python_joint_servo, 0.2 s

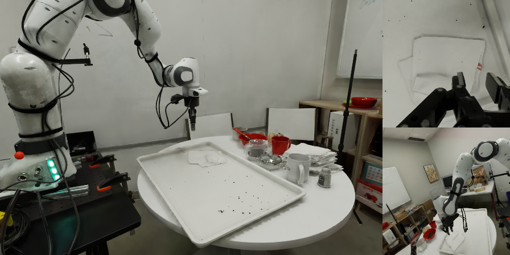R joints -1 33 9 -110 -8 144 44, 624 83 158, 0 0 -100, 51 86 1, 34. Camera 50 -792 458, 52 81 -27, 83 -55 -5
arm.servo_j([-0.016, 0.583, 0.151, -1.917, -0.142, 2.507, 0.767])
arm.gripper.move(0.034)

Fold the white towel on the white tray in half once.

arm.servo_j([0.020, 0.726, 0.121, -1.759, -0.155, 2.493, 0.820])
arm.gripper.move(0.035)
